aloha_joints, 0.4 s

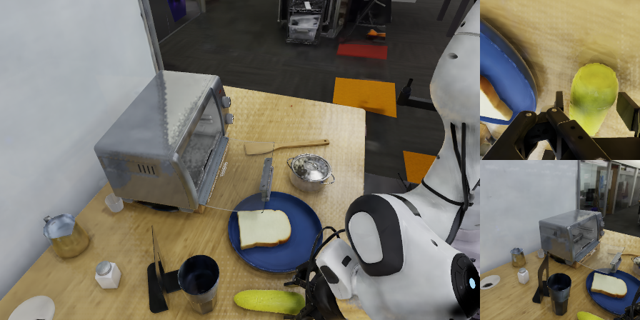R joints -6 6 53 -151 -84 147 107, 337 291 31, 53 -11 -84, -19 95 -25, 59. Camera 365 550 653, 22 -70 -68, -95 -30 0
[-0.098, 0.109, 0.921, -2.640, -1.472, 2.567, 1.874, 0.67]

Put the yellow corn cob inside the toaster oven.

[-0.097, 0.172, 0.907, -2.624, -1.540, 2.537, 1.917, 0.67]
